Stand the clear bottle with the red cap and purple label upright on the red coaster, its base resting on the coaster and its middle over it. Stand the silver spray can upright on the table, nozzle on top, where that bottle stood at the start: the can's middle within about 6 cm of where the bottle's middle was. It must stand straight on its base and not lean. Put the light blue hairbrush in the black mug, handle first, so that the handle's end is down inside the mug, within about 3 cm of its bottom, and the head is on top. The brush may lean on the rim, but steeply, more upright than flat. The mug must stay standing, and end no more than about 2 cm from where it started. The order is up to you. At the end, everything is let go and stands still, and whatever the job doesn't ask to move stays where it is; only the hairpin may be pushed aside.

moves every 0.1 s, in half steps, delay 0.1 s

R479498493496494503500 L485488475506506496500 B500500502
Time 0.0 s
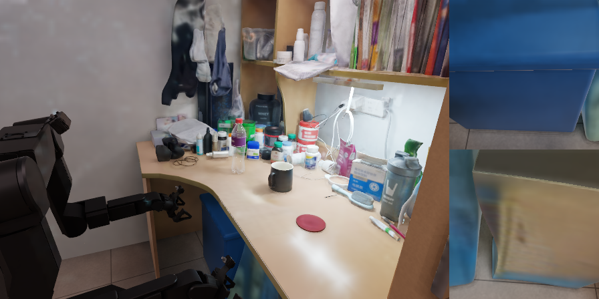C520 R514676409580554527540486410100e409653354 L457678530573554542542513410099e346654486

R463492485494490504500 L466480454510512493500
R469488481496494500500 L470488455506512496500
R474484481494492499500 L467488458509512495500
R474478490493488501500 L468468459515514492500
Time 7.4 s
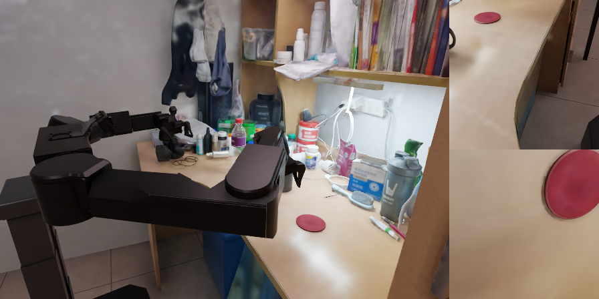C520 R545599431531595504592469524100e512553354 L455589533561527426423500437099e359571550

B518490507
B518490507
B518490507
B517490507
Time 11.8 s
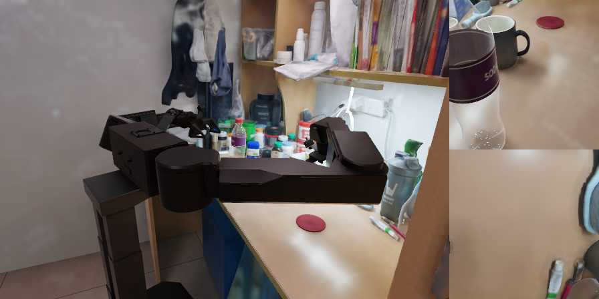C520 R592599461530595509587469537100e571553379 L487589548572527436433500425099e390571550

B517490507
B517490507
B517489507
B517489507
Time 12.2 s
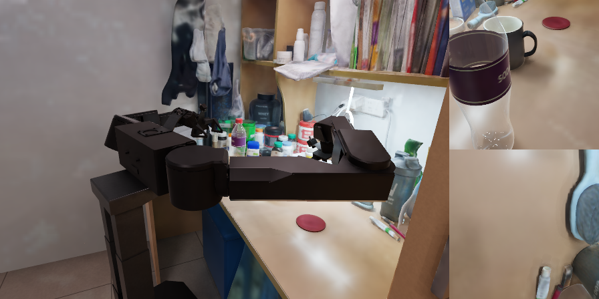C520 R596599464530595509587469539100e576553382 L490589550573527437434500424099e392571551

B517489507
B518490507
B518490507
B518490507
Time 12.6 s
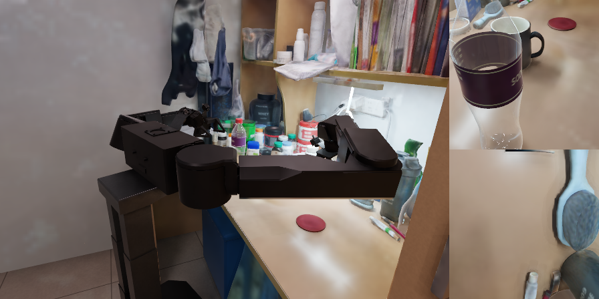C520 R600599467530595509586469540100e581553385 L492589551574527438436500424099e395571551

B517490507
B517489507
B513492505
B508494503
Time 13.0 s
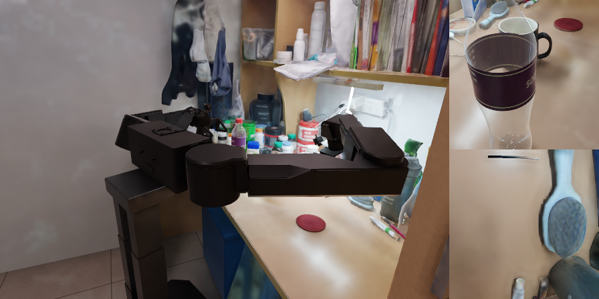C520 R603599470530595510586469541100e586553388 L495589553575527439437500423099e398571551

B505497501
hold
hold
hold
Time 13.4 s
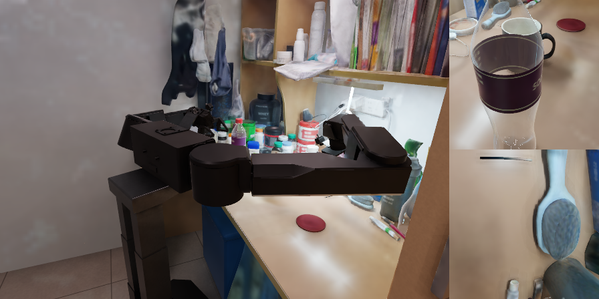C520 R605599471530595510586469541100e588553389 L496589554575527439437500422099e399571552

R515520498497498500480
R530542497496496499480
R546564490491500498491
R545580489490500499500e500496521
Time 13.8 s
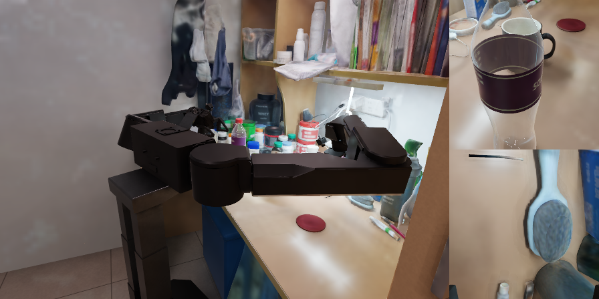C520 R609601471531594511584467544078e588553389 L496589554575527439437500422099e399571552

R536578492490500502500e499490526
R543560490487500496500
R550544507496502496500
R537542506
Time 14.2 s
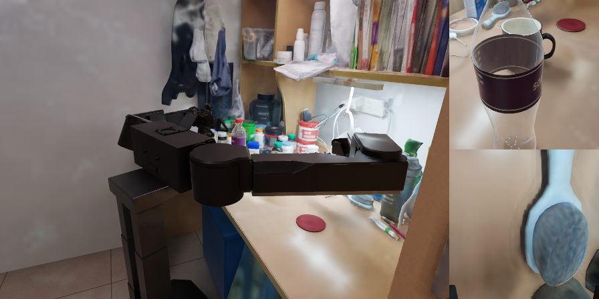C520 R616614471532594507582468547078e588554393 L496589554575527439437500422099e399571552

R530550505496502502500
R529552507
R526548507495504503500e498512538
R519542503496504502500e499510531
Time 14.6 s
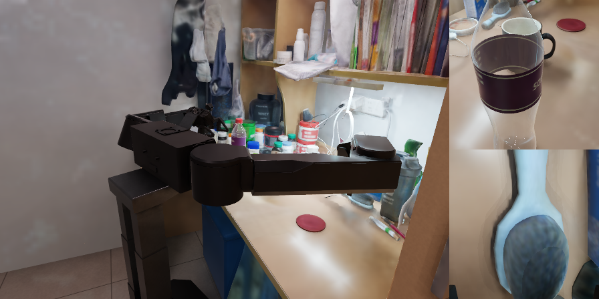C520 R622620474532594508582468547078e588556399 L496589554575527439437500422099e399571552

R517536499
R513530498
R508534497
R504534498
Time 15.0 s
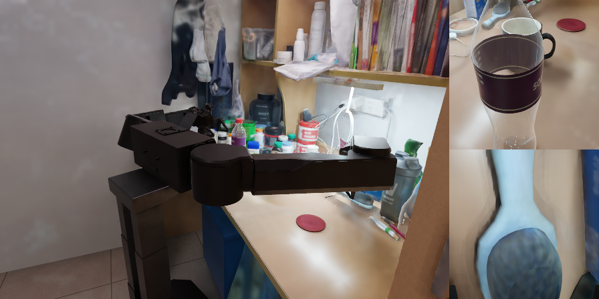C520 R625624475533594507582467546078e587556402 L496589554575527439437500422099e399571552

R505532497
R505532497
R504530496
R501526496
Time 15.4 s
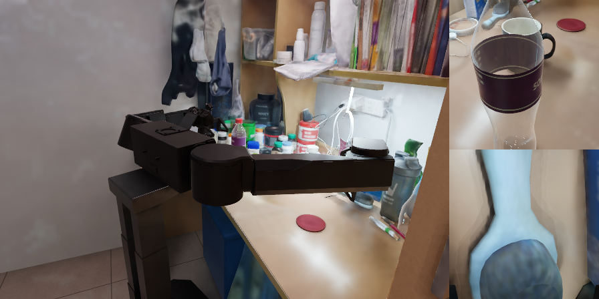C520 R627626475533594507582468546078e587558404 L496589554575527439437500422099e399571552

R500522494
R500518494
R498518496
R498518496
R498518496
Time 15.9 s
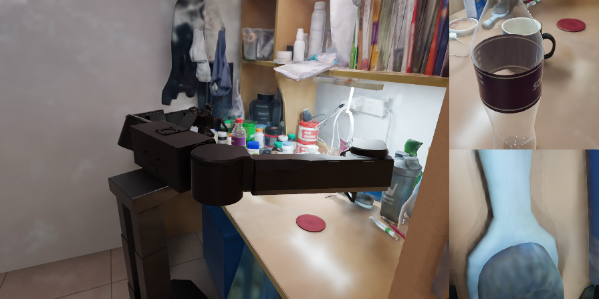C520 R627627475533594507583468546078e587558404 L496589554575527439437500422099e399571552

R498514496
R500508497
hold
hold
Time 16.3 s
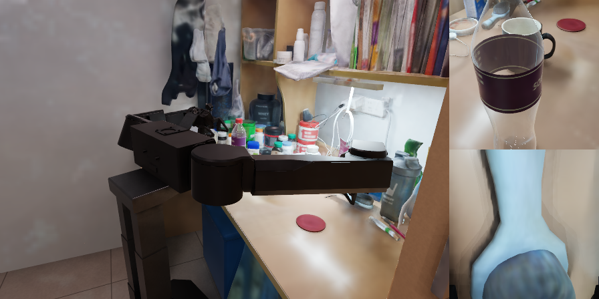C520 R627629475532594506583469547078e587559405 L496589554575527439437500422099e399571552

hold
R499500501500500500460
R499500499500500500460
R500500500500500500460
R499500499499500501460
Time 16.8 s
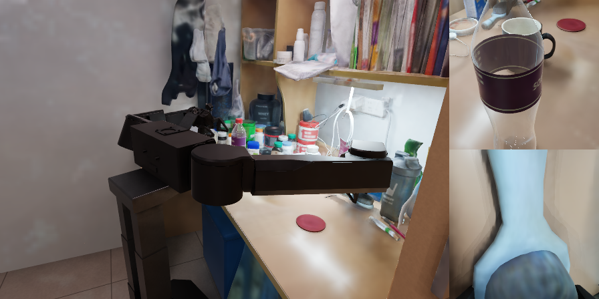C520 R627630475532594506583469547054e587559405 L496589554575527439437500422099e399571552

R500500500500500500460
R500500500500500500460
R487470496
R474442493
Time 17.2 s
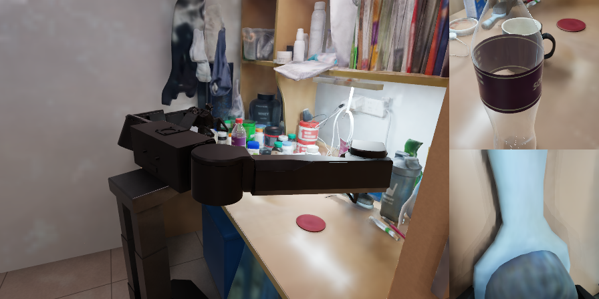C520 R627629474532595505583470546054e587558404 L496589554575527439437500422099e399571552

R464412498503494497490
R460386502507492493490
R447392523516486482490
R430410539521478473490
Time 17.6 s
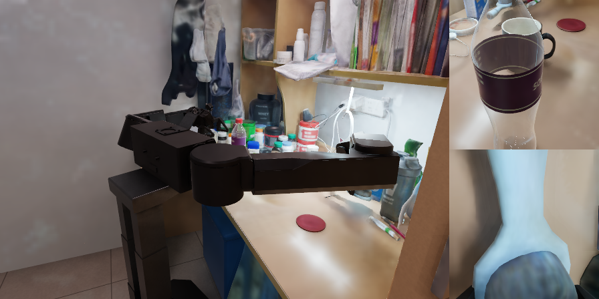C520 R621617472535594503582468547054e587554399 L496589554575527439437500422099e399571552

R415428542520470472490
R416428543520468472490
R423424538522472472490
R428424535521472470490
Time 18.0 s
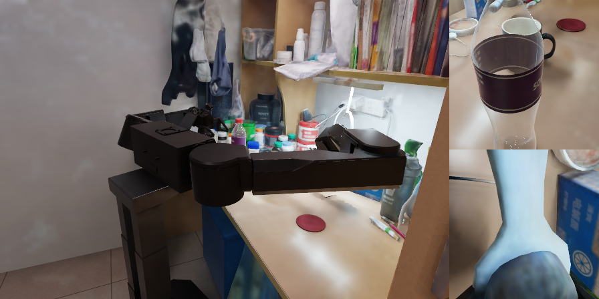C520 R608607480550584520566447553054e587551394 L496589554575527439437500422099e399571552

R428432532520472472490e495470490
R431434532520472472490e494468495
R438440525515472468490
R435450525514472469490
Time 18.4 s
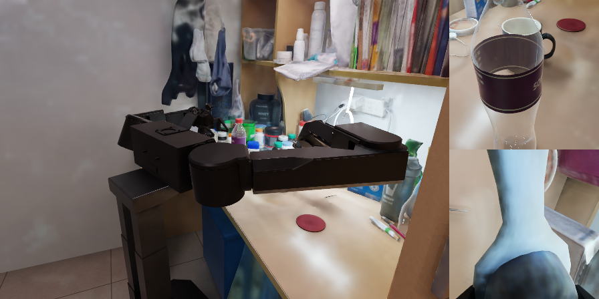C520 R598596486562568539544428554054e587548393 L496589554575527439437500422099e399571552

R436456523511472472490
R436454526514470472490
R439454526514470472490
R442458520512472471490
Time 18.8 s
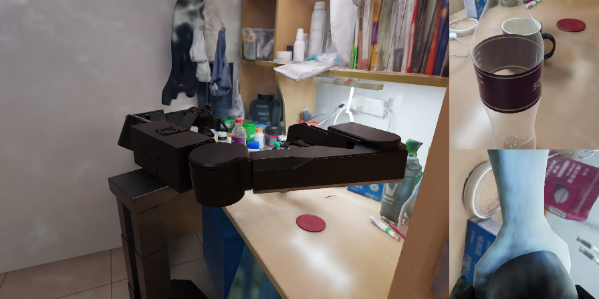C520 R589589491566550556519417553054e587548394 L496589554575527439437500422099e399571552

R444460520511472470490
R444464520510470471490
R449464519510472471490
R453466514510472471490
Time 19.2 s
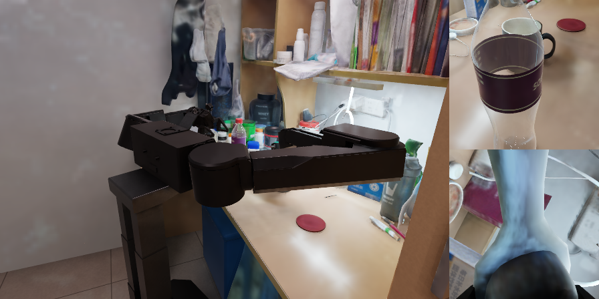C520 R581583496564531571491412547054e587548395 L496589554575527439437500422099e399571552

R453466514510472471490
R457470510508474473490
R459470509508472470490
R464472508507474471490
